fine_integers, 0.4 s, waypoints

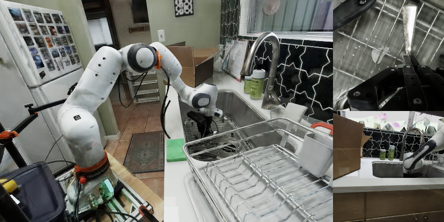R 592 -142 59, -17 5 -98, 33 94 -1, 5. Camera -113 -626 683, 60 67 -44, 70 -70 -11
59235,-14245,5857,-5031,-29214,-346,457

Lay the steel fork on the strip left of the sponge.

54245,-15712,22161,1555,-29866,109,0
